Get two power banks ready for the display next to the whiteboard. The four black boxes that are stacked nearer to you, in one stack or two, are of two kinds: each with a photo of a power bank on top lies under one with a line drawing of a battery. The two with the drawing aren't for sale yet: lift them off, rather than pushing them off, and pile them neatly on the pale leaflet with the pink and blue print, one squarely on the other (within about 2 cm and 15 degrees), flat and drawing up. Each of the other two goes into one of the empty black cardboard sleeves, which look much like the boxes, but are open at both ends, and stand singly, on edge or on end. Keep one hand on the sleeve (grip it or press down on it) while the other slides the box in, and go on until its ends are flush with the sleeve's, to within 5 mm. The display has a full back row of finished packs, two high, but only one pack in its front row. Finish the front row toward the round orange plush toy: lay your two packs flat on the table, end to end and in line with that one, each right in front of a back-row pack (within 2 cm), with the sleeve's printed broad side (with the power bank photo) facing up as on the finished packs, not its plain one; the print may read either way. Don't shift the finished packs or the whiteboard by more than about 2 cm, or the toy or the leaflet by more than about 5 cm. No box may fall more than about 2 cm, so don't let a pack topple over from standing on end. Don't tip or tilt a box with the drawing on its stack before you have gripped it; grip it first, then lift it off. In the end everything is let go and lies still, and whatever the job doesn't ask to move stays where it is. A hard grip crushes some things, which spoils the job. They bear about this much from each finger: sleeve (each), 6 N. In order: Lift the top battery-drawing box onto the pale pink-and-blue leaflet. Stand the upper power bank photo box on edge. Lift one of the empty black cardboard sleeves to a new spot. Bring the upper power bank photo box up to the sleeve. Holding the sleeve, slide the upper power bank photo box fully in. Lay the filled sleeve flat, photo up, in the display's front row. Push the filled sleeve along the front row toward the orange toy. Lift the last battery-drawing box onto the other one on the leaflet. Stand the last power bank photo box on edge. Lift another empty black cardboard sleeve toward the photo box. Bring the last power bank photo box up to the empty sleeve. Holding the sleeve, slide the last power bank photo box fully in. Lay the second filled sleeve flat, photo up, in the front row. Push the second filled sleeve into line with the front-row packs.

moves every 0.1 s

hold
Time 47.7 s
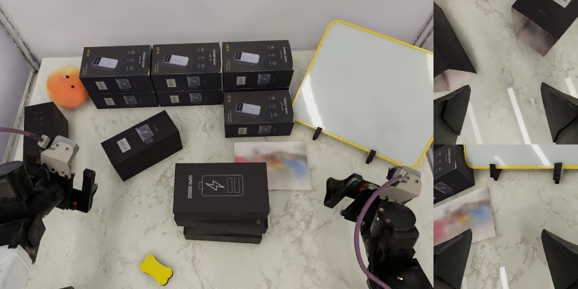C563 R569684324506536593592534481087 L415685330515558580595514472088

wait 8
R493501498499491498464 L507501495498507500495
R486501495497482495464 L513501491496514499495
R479497492497471492474 L525494485494524499495
R475491490498464490500 L534483483493532498495
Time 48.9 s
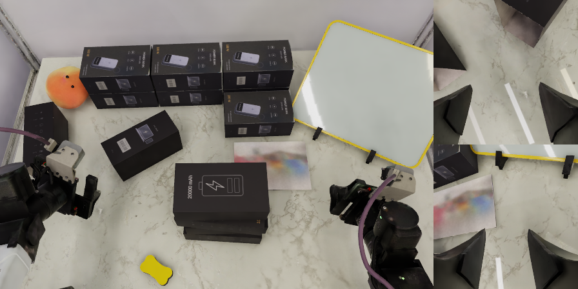C563 R567687323497540592594531489051 L418687327522562576593511464083

R470479490499459489500 L543465483495536498495
R466466491502455488500 L551456482495538498495
R461457490503454488500 L560453477495539498495
R459458487502454488500 L565452473493539498495
R457460483500454488500 L565453471493537498495
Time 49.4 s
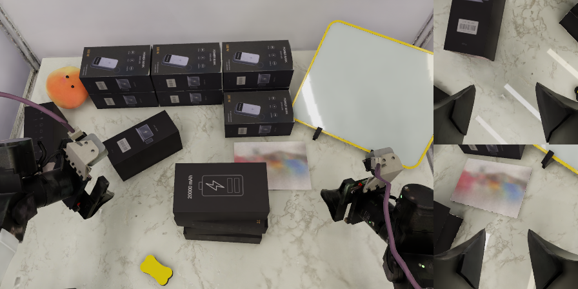C563 R556677320460545579592518536051 L438670321553565555566509426074

R457460481500455488500 L563453470493536498495
R455460479499455488500 L562455469493537498495
R454460476499455488500 L562456469493538498495
R456461475499455489500 L558461472493539498495
R458463475499456489500 L553465474494538498495
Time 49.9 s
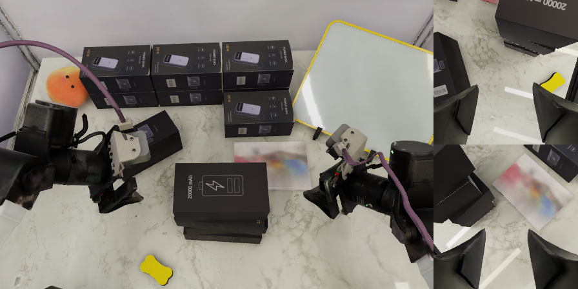C563 R542664316435554553567508574051 L459654314569567525530505405067

R462467474498456489500 L541475480495531498495
R463468473498455489500 L532482484496525498495
R467472475498456490500 L520489487498515497495
R470475477498457491500 L513492491499509497495
R477482481499464493500 L507492493500505497495
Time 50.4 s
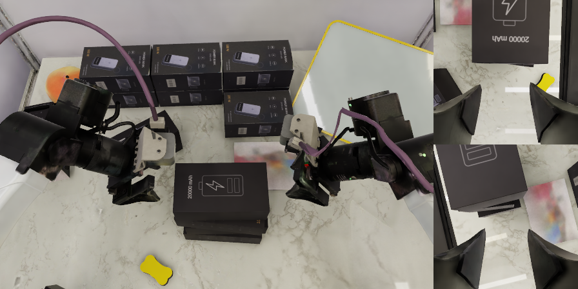C563 R527652313427567512518502598051 L471650311572569503504500400058

R481486484499471494500 L506492494500504497495
R487491486499482498500 L505492495500503497495
R490491488499490501500 L505492495500503497495
R494492491499495502500 L505492495500503497500
R495491492500497503500 L505492495500503497500
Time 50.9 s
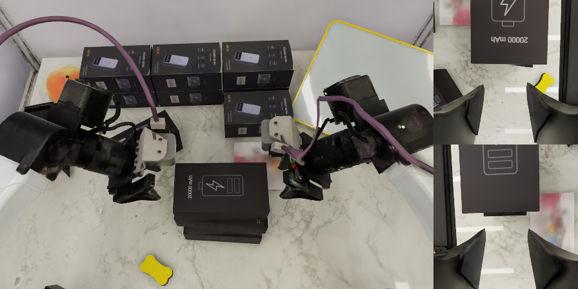C563 R523651311429571500502502600051 L471649311573569503503500400052

R495491493500497503500 L505492495500503497500
R495491493500497503500 L504493497500503497500
R496491493500497503500 L502496498
R496491493500497503500
R496491494500497503500
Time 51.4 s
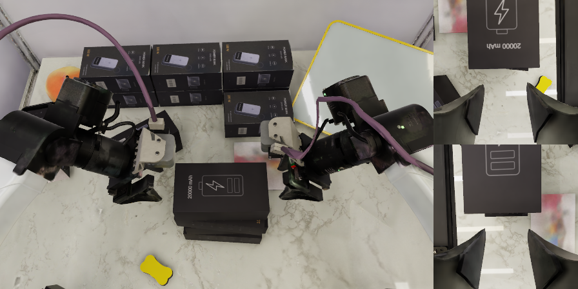C563 R523651311429570499500502600051 L472647309575566500500500400052

R496491495500498502500
R498494496 L499501501
R499497498 L499501501
hold
hold
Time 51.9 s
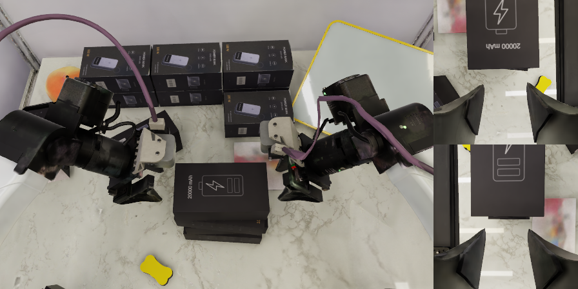C563 R522649309428569497499503600051 L472647309575566500500500400052

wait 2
R500504503501501501500 L501505504501499500500
R499507505503501501500 L503509506503499499500
R498516505503501501500 L504519507503498500500
R498526504 L505529507502498500500
R496530503500502500500 L506528505
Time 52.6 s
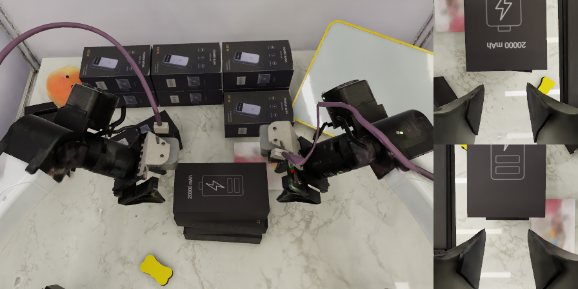C563 R522651310427568498499501600051 L473652310575567500500500400052

R493528503 L509523503502497500500
R487518502500501501500 L513512502503498499500
R484511501499501502500 L515505501502498498500
R483503501500500503500 L515498501503500496500
R484501500500499505500 L515496501503500495500
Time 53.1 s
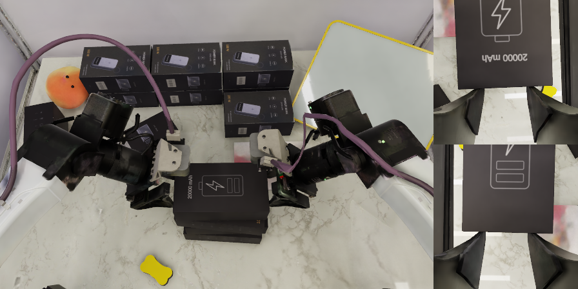C563 R518657309426567497497501600051 L477657310575566498499499400052

R486500499499498505500 L515494500503502494500
R484498497499497506500 L516492498503503493500
R485492496499496506500 L515487498502503494500
R485487495500496506500 L515481497502503494500
R488478496499495506500 L517472500502502494500
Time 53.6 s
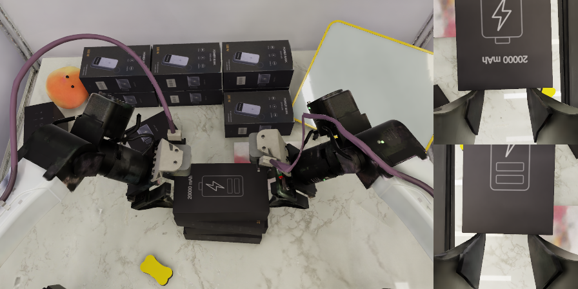C563 R517656309426567496497502600051 L477656309575566498499498400052

R491470497500494506500 L519465504503502494500
R498468506500493507500 L528463517505502493500
R504473514500493508500 L536466526506502493500
R507480516499493508500 L540472530506502492500
R508488519499492509500 L543480532505502492500
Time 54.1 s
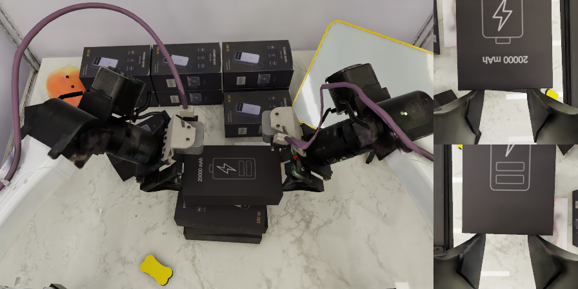C563 R523648314427569498498501600051 L483648315575566499499500400052

R508492521499492510500 L545484532506502492500
R509494524500492511500 L548486535507502492500
R510500527501493511500 L550492537508502491500
R509505528502494511500 L551496537509502491500
R507508527502495511500 L551498535509503490500
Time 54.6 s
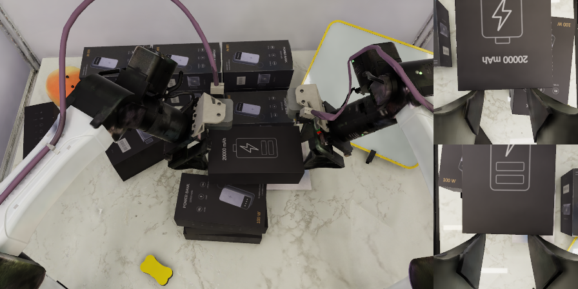C563 R535650326428569498498501600051 L494651327575566498499499400052

R505513527503495511500 L549501533509503490500
R503516527503495511500 L548504532509503489500
R502519528504496511500 L548506530509503489500
R497514523504496511500 L542500524509503489500
R496518522504496511500 L542502523510503489500
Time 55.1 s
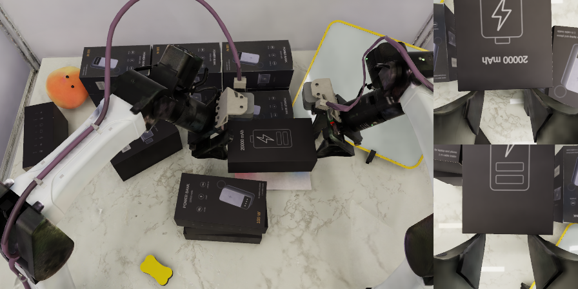C563 R543659336428570499498499600051 L503661336575566499499499400052

R495524520503496511500 L542505521510503489500
R497532521502497511500 L544510521510503489500
R496541518500498511500 L543520519509504489500
R494545515499498511500 L542525516508504490500
R491543512499498510500 L539525513508505490500
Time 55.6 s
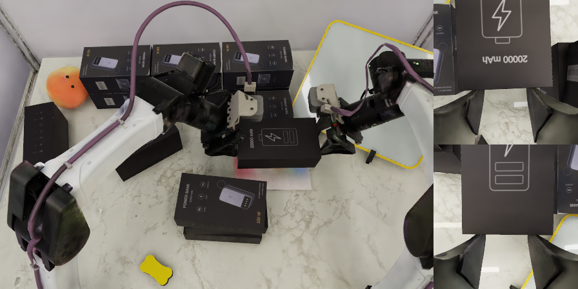C563 R549672343428569501498497600051 L509672343576565501500501400052

R489543510499498510500 L537526510509505490500
R487544507499498510500 L536527508509505489500
R486544505499498510500 L535526505509505489500
R486546501498499510500 L533528504508505490500
R485546499497499510500 L532528502508505490500
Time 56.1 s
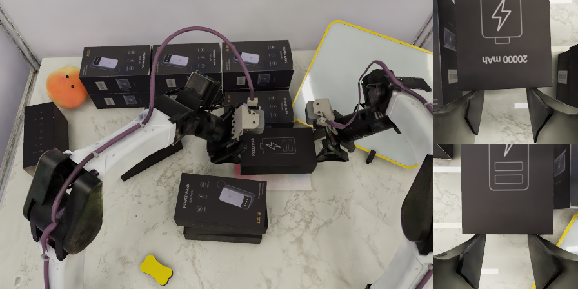C563 R551689346428569501498497600051 L511689346576565501500501400052

R484537497497499510500 L531520500507506490500
R483529495497499510500 L529513498507506491500
R483522493496499509500 L528507497506505492500
R483518492496499509500 L526504495506505492500
R483517491495499509500 L525504494505505493500
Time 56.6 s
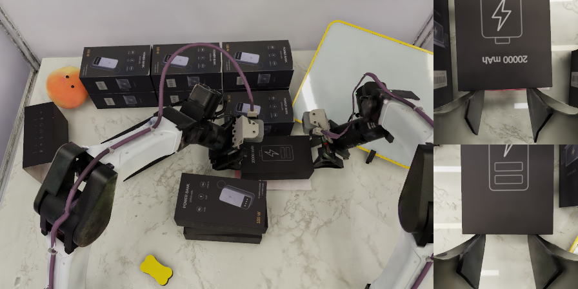C563 R551698346428569500498497600051 L511699346576566501500501400052

R485516489494499508500 L522504493504505494500
R487514488494499507500 L518504492503504496500
R493514487494499505500 L511507492502503498500
R497515486494499503500 L506510492501502500500
R500516486493499502500 L503511492501501501500
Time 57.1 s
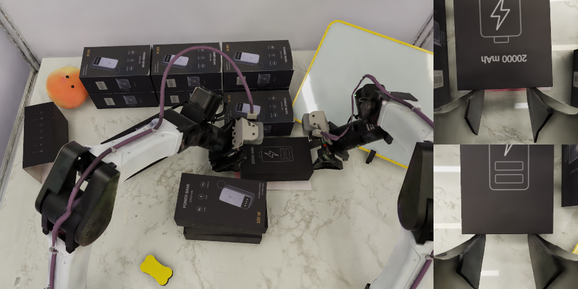C563 R551700346428569500497497600051 L511700346575566501500500400052

R503514486494500501500 L499510492500501502500
R506514487494500501500 L497510493
R508513487494500500500 L494509494500500502500
R508513487493500500500 L492509494
R509513487493501499500 L491508495500499503500
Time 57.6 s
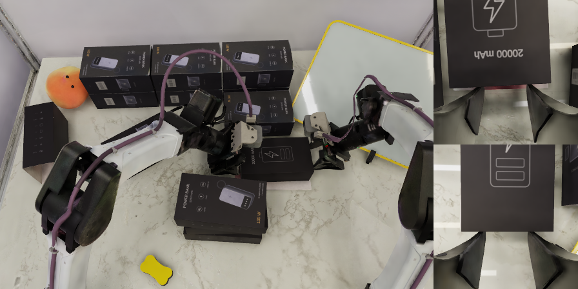C563 R552700346428569500496496600051 L510702345575567499500499400052

R510511489493502500500 L491503498
R510509491494502501500 L491498500501499500500
R509508491494502501500 L492498500
R506509491494501500500 L493498499
R503508492494501500500 L494497499
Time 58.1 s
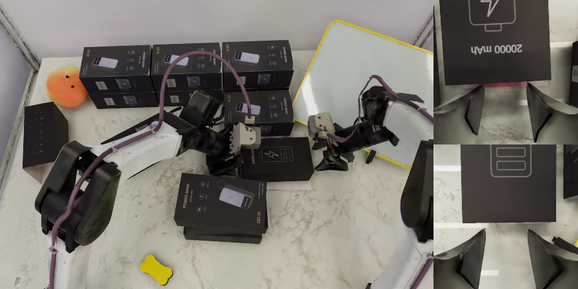C563 R554701346427569500498497600051 L509703344574567499500499400052

R502508492494501500500 L495497499
R502508492494501500500 L495497499
R502508492494501500500 L496495500
R502507493495501500500 L499492502
R502505495496501500500 L501490503503500499500
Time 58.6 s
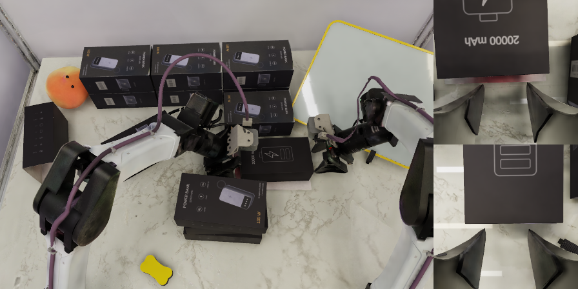C563 R554702345427568498498500600051 L507705343573568498500497400052

R503502496 L502492503503500499500
R502502497 L501497502
R501501498
L500502501
L500502501
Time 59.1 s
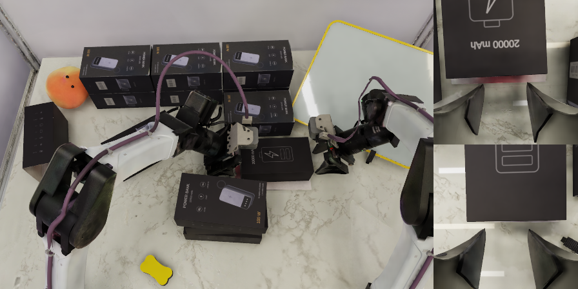C563 R555702344427568498498502600051 L508702344574567500500500400052

L500502500
L500502500
L500502500
L500502500
L500502500
L499502500
L499502500
L499502500
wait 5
R502491500499499500500 L496495499500502500495
R503482499497499501500 L492489499500504500495
R501461502501498501500 L483472500504508499495
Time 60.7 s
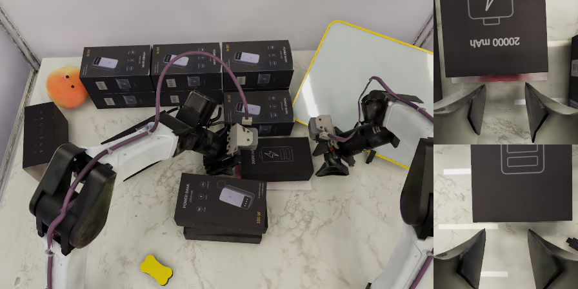C563 R555701343427568495498505600051 L507703344573568500499501400047

R500443510506497501500 L475454500507510498495
R491431507519494501460 L469432497512513494495
R481423502531490501460 L468418491516515491495
R470423487540487501467 L468417478517516491495
R461429477544485501494 L467426465515517492495
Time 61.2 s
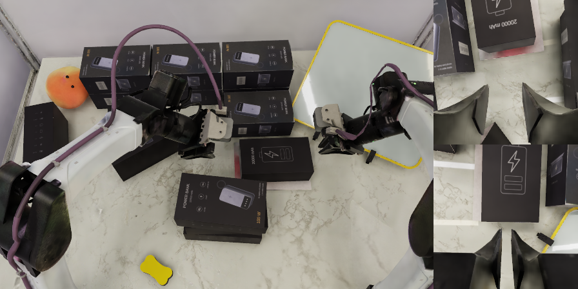C563 R552680341428569506492483598007 L494679344577563505489521403040

R455444470543485501500 L465441451513518493495
R455453469542486501500 L463451443511518494495
R455458469543486502500 L463460439513519494495
R456460468544486502500 L466463437515519493495
R460466466543487502500 L471475439517519492495
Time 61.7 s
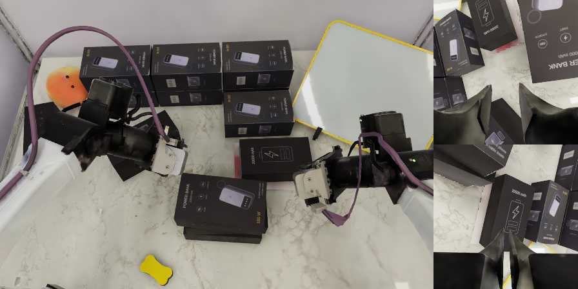C563 R535667321425563522473442577005 L479659327582557505475545414032

R463471466543488502500 L476486443518519492495
R470481469535491502500 L485503457513516494495
R477486473528494502500 L492513469509512495495
R485489484518497502500 L498518481501508497495
R490492492511498502500 L500518487496504498495
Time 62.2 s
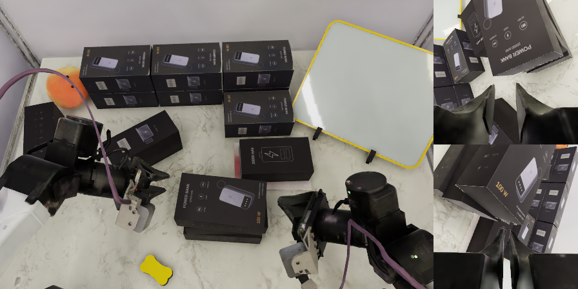C563 R525665304421554529464421550005 L472660313585553503466559427025

R495491502507501502500 L502508494496502498495
R496491506506501502500 L503503496497502497495
R497491507506501502500 L503500497497502497495
R497491507505501502500 L503499497497502497495
R497491507505501502500 L503499496497502497495
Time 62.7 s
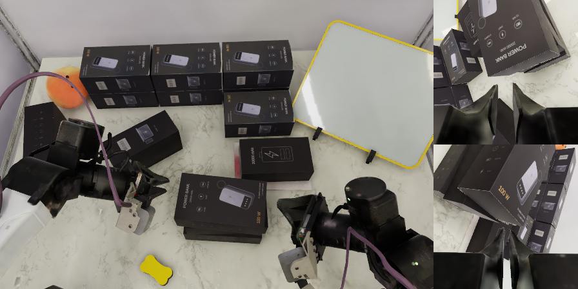C563 R524665303421553530464420548005 L472662313585553502465559427016

R497491507505501502500 L503499496497501497495
R497491506505500501500 L502500496497501498495
R498494504503500501500 L502501497497501498495
R499496502 L501502498497500499495
R499496501 L500502499
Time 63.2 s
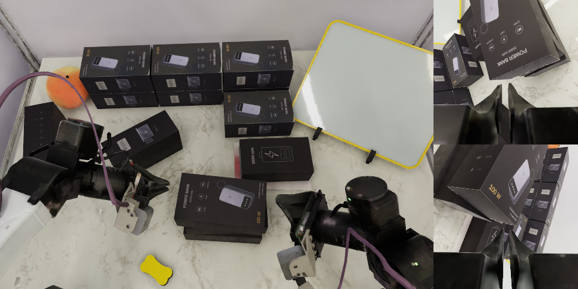C563 R523664305420551532465418545005 L472661312586550501466559427006

R500497500 L500503499
R500498500 L499503499
L499503499
L499502499
L499502499
L499502499
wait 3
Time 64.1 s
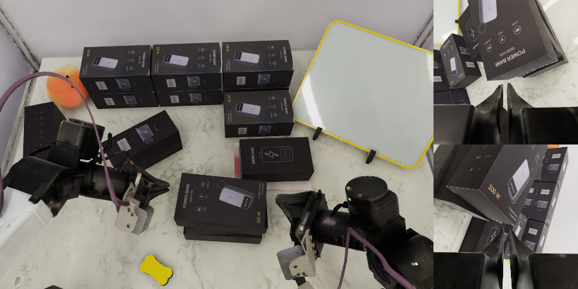C563 R523664305420551532465417545005 L472662312586551500466558426004

hold
hold
hold
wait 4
R496501503501501501500 L500502501502500500500
R492501506503502501500 L501504502503499500500
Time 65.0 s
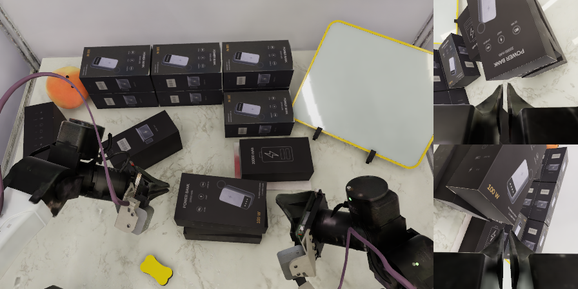C563 R523663305420551532465417544005 L472663311586551499466557425004

R489510505503502502500 L502513502503499500500
R488520504503502502500 L503518503505499499500
R491533503501503501500 L505521504506499499500
R494538502500503500500 L506520505507499499500
R494532504500503500500 L509515506508499499500
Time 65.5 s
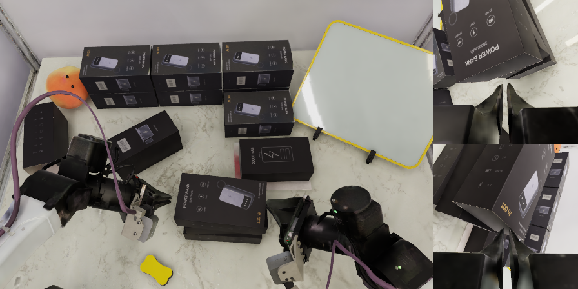C563 R519670304419550533466416542005 L472674309586552499467553422004

R494527505500503501500 L511511507508500499500
R490519504 L515502505507501498500
R486518500499500501500 L518494504506502497500
R484512495498496502500 L519488502506503495500
R482508491499493503500 L520485499506505493500
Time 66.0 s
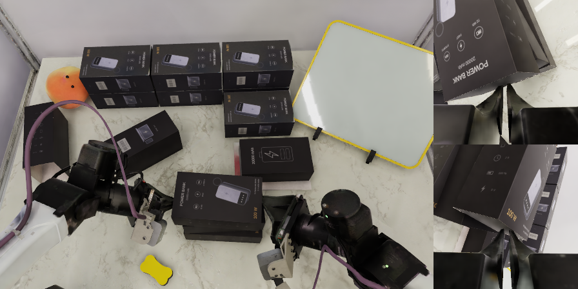C563 R517671307420547537468414541005 L474677309585552500467553422004

R481505487499490504500 L522481495506508491500
R479502484499488504500 L523478492506510490500
R479495483497488505500 L523471493506509490500
R479487483497488506500 L522463494506509491500
R478481483492488507500 L521457495502504491500
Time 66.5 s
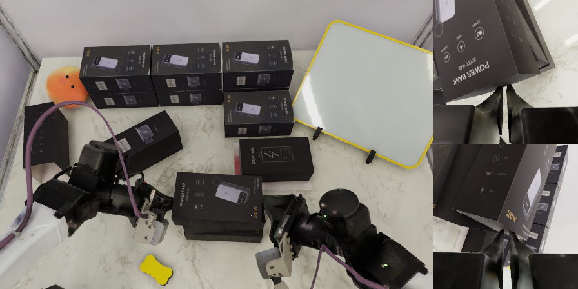C563 R516671307421548538468415541005 L475678309585553500468552421004

R477475483489488508500 L520450496498501490500
R476472486484488510500 L519447496493496489500
R475471487480488511500 L518444498491493488500
R474473490478489512500 L517443501491491487500
R473475490477489512500 L516444503491490487500
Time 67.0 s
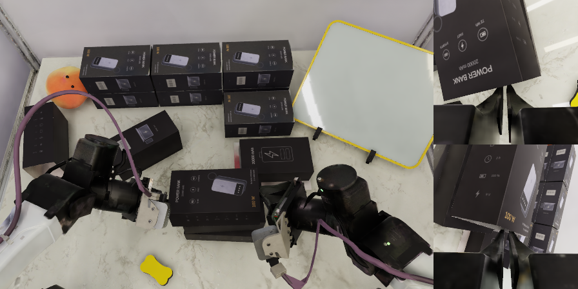C563 R514664310421553531471423557005 L473672307583555502481532407004

R472480490476489511500 L514446506491490487500
R470482489475489511500 L512446510492489486500
R468483489475489511500 L509446514493489486500
R467485489474489511500 L508448516494488485500
R466487489473489511500 L507450518495489485500
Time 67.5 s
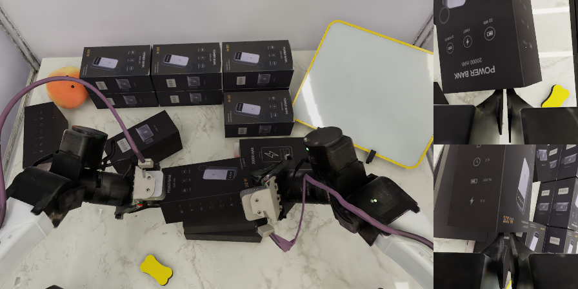C563 R510659317421557522477438575005 L470667308583556508504507400004

R465489489472490510500 L507453519495489485500
R464490489472490510500 L505456520494489485500
R464491489472490510500 L505458521494489485500
R463493488472491510500 L505462522494490484500
R463494487472491509500 L505464522495490484500
